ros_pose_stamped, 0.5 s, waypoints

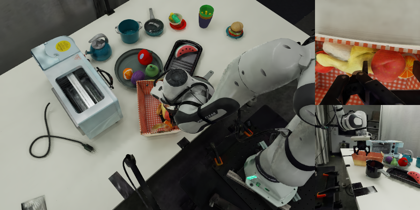R 420 140 76, 7 -4 -100, -88 46 -8, 71. Camera 113 469 1059, 35 -29 -89, -65 -76 -1
pose: {position: {x: 0.4196, y: 0.1398, z: 0.0762}, orientation: {x: -0.517, y: 0.855, z: -0.034, w: 0.018}}
gripper: {position: 0.0712}

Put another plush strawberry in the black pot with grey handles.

pose: {position: {x: 0.4213, y: 0.1383, z: 0.0699}, orientation: {x: -0.515, y: 0.857, z: -0.034, w: 0.016}}
gripper: {position: 0.0714}
